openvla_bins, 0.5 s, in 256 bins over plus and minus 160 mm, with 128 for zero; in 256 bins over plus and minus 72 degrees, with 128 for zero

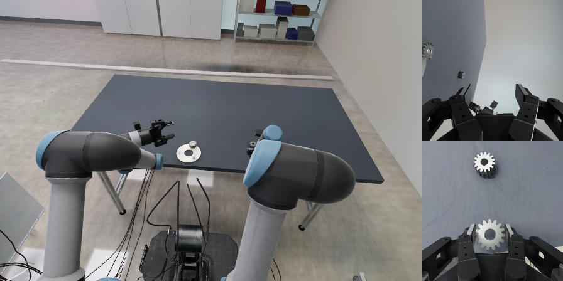R 237 86 1159, -5 40 92, 98 21 -3, 40. L -194 -52 1078, 87 -28 42, 2 -81 -58, 62. Camera 947, 3 -70 -71

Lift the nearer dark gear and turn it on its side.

64 90 110 95 123 178 1 136 128 129 128 128 128 185
